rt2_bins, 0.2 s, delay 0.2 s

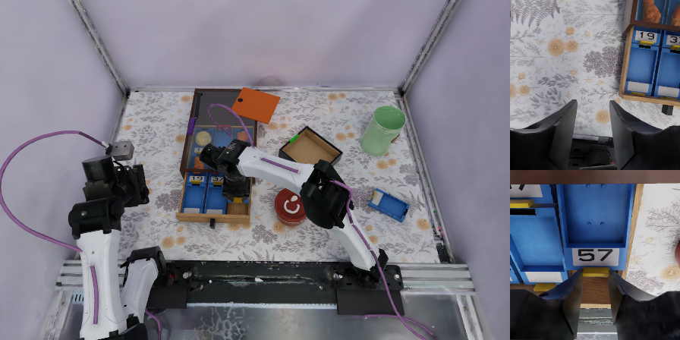R 232 77 76, 20 0 -98, -3 -100 -1, 30. L 184 335 220, 71 6 -71, 10 -100 1, 38. Camera -174 -3 966, 49 3 -87, 1 -100 -2

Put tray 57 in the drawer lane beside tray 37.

0 121 127 122 126 129 128 119 128 128 128 128 128 128 143
